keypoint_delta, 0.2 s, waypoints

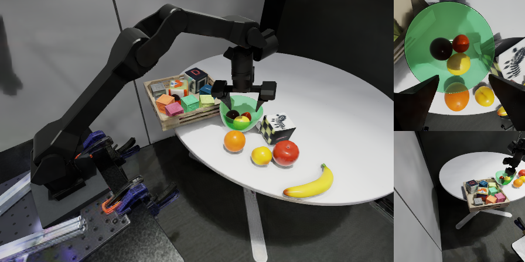R 153 389 503, 20 98 4, 93 -17 -33, 80. Camera 501, 0 70 71, 100 0 0

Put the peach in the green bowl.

R511500470503497522493503478
